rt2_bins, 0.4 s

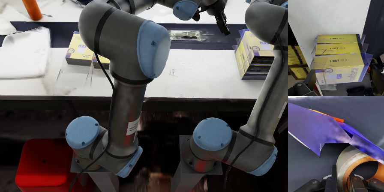R 673 -658 26, -1 1 -100, -4 -100 -1, 17. L 481 -335 258, 0 -57 -82, 100 0 0, 87. Camera -330 9 997, 53 0 -85, 1 -100 0

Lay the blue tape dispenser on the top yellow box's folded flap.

0 128 128 132 128 128 128 254 128 128 128 128 128 128 0
